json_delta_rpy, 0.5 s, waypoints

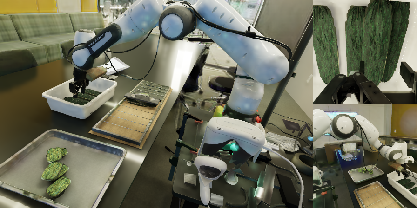R 791 69 102, 21 3 -98, -12 99 0, 59. Camera 123 716 586, 28 -82 -50, -92 -38 12

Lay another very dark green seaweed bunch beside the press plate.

{"arm": {"position": {"x": -1.9, "y": -4.0, "z": -6.9}, "rotation": {"roll": -0.4, "pitch": 0.8, "yaw": -0.1}, "grip": 0.66}}
